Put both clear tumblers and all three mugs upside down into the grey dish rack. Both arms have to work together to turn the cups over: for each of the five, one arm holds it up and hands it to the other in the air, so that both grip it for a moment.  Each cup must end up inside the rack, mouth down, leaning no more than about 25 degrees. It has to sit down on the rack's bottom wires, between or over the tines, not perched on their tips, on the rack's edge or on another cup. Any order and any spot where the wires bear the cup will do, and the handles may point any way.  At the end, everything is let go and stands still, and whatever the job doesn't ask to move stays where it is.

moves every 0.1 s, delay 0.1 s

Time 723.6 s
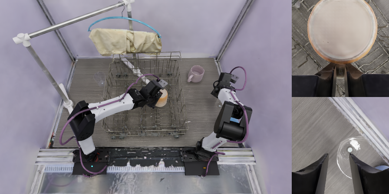C560 R615724374551574543571491430042 L510708359545575548575497434013

R499513502 L501537500
R497510499 L500534499
R496509498 L499531499
R495510497500499502460 L499526499
R495510496499499502460 L499522499
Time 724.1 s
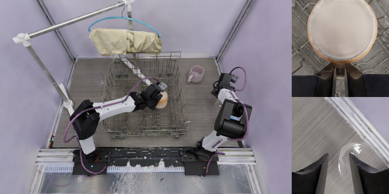C560 R616725376552573545571493430036 L511714359546574548575497434013

R495509496499499502472 L498520498499500503526
R494509497499499503494 L497520498499500503526
R495508496499499502495 L497521497499500503523
R495508496498500502495 L493524495497500505500
R495499495498500502495 L489516492497500506500
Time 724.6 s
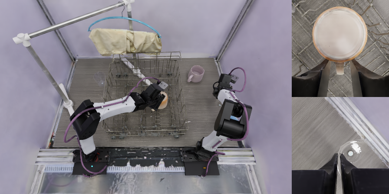C560 R616726376552572546571493430007 L513714361549571550574496433038

R495490495498500503495 L487505489496500507500
R489478493499499507495 L485484487497500506500
R482466491501498512495 L483466486497500505500
R473453490504499519495 L483442486499499503500
R469441492508500522495 L484420487
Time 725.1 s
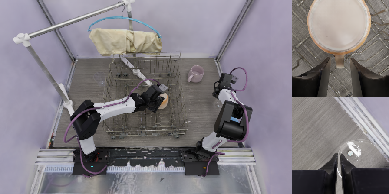C560 R612724373545577545573496432007 L510714357545576547574497433038

R465433497510500525495 L482411488503501497500
R461434497510500527495 L476415487503504496500
R457438496507500529495 L469431489504508494540
R454442494506501531495 L466443492505513492540
R451442494504500531495 L465453497507516489539
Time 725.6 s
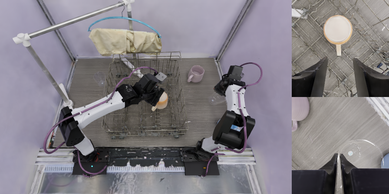C560 R601704374522582552571524433007 L508684355555567550571494430063

R449441494504500532495 L465461501508518488513
R449445495503499530495 L471472501509519488508
R449451496502498528495 L478476502509520487500
R453461496500498524495 L484480501509518488500
R451466497498497524495 L485481501509518488500
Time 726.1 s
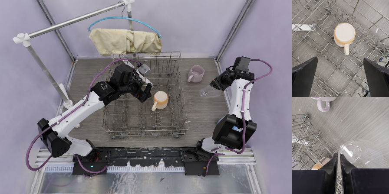C560 R588688374497583556560546434007 L496671358570554548561491421088

R449468500497495523495 L484479501510518487500
R451469500496495522495 L483480501510517487500
R449469501496494522495 L481480501510517486500
R447469501495493522495 L482480500511518485500
R448471500495493521495 L483481500511517486500
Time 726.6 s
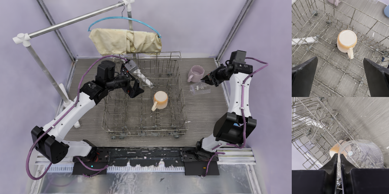C560 R573679375476582552550557435007 L488667362582538542549491413088

R446472500494493521495 L484481499511517487500
R445474499493493521495 L485481497511517487500
R447474499493493521495 L486482496510516488500
R446475499492494521495 L486485495509515489500
R445476499491494521495 L488487495508514491500
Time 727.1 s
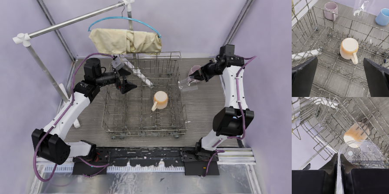C560 R555673378453578542543562434007 L479662367592519534535494407088

R447476498491495520495 L489490495506513492500
R445476498490495521495 L493495494503510494500
R446477497489495521495 L497501494499507497500
R448477498489496521495 L499506494497505499500
R447478499489496521495 L498508496496503500500
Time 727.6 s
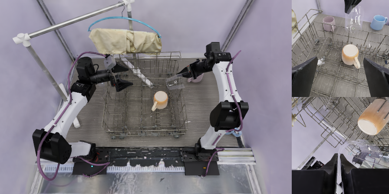C560 R538671379437572529536560429007 L477656368596507526526502403088

R446478500489497521495 L498509497495503500500
R449477500490497521495 L498510497495502500500
R448478500489497521495 L498510498495502500500
R448480500487497521495 L498508499496501500500
R450483499487497520495 L498504500
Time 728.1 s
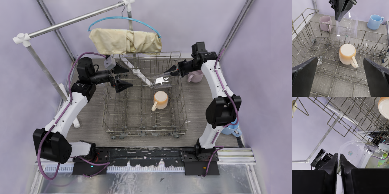C560 R521669380424562519527556422007 L477658367597507523523499403088

R453485498487496519495 L499502499
R458486497487497518495
R465485497489497517495
R469486497490497515495
R478485496493497512495
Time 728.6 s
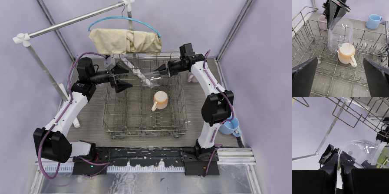C560 R507669382415552510520550415007 L476659367597508522523498403088

R481485496494497510495
R483486494494497509495
R483488493494496509495
R482489492494496509495
R483490492494496509495
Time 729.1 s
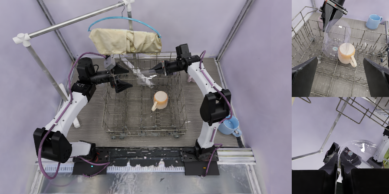C560 R502667383412546509516547413007 L476659367597508522523498403088

R484490492494496508495
R484489493495496508495
R487488493496496507495
R490489492496496506495
R493489491497496505495
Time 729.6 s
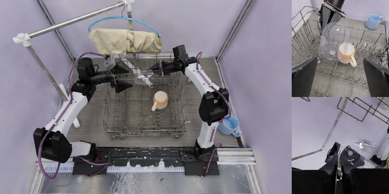C560 R498668384410543507514545412007 L476659367597508522523497403088

R494490491497496505495
R494490491497496505495
R494490491497496505495
R495491492498496504495
R496493494498497503495
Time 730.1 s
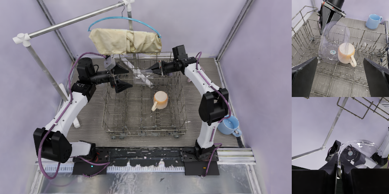C560 R498666383409541505515544411007 L476659367597508522523497403088

R498495497
R500497499
hold
hold
hold
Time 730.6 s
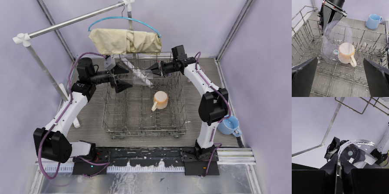C560 R497665381408538502516543411007 L476659367597508522523498403088

hold
hold
hold
hold
hold
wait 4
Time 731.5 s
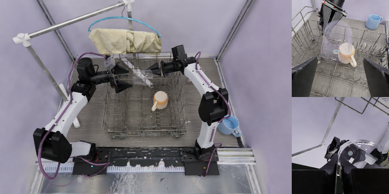C560 R497665381408538502516543411007 L476659367597508522523498403088

hold
L506501506
L512502512499501501500
L521505515
L527506516
L527503512
L524496511504501499500
L520492511505500499500
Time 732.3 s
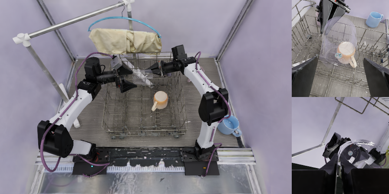C560 R497665381408538502516543411007 L482664369597511522522493403088

L519491511505500498500
L518491510504501498500
L515490508504501498500
L514489508504501498500
L515489507505501498500
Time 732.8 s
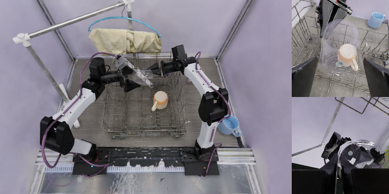C560 R497665381408538502516543411007 L486666371597512522523494403088

L517489507505501498500
L516490507504501498500
L513490507504501498500
L510489506504501498500
L509487506504501498500
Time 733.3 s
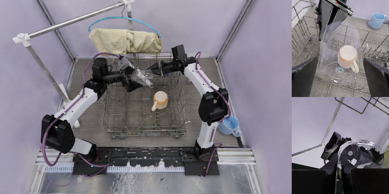C560 R497665381408538502516543411007 L488666372597512523524494403088

L509487505504502498500
L509487504504502498500
L507490503504502498500
L504495501502501499467
L502498501501501500467
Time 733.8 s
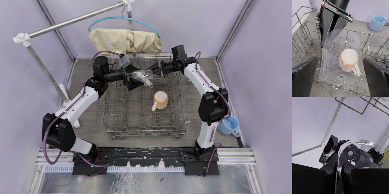C560 R497665382408539502515543411007 L490664373597509522523497403083

L501499500500500500476
L500499501500500500481
L500499501500499500481
L500499500500500500481
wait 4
R499500499500499500531
R499500499500499500531
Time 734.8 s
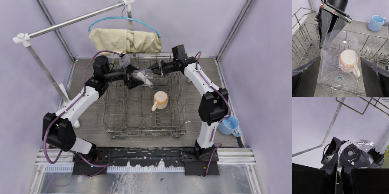C560 R497665382408539503515543411008 L490663373597509521521497402075

R499500499500499500526
hold
R500502499
hold
hold
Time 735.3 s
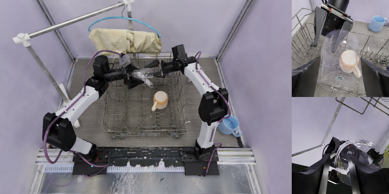C560 R497665382408539503516543411036 L490663373597509522522497403075

hold
hold
R509502502
R518505504
R531510506501500499500
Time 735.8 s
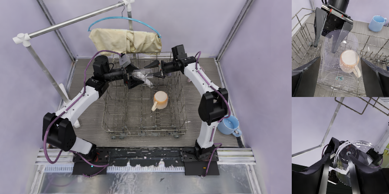C560 R497665381408539502517543411036 L490663373597509522522497403075

R542514508502500498500
R539513506502500498500
R538514497505497494500 L497504499499500503490
R537515487507495491500 L494507499499500505490
R536513483508494490500 L493507499499500506490
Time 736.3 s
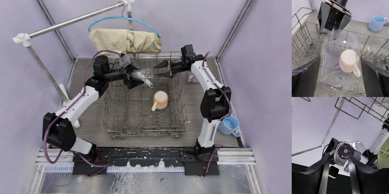C560 R510669384409542503518546413036 L490664373597510522522496403075

R540517480510493487500 L489507500499499510490
R544520478511493483500 L484508501499499513490
R537519480511494484500 L484508502500499513490
R538520478511494482500 L480516502498498516490
R540519475512493481500 L475526503496498520490
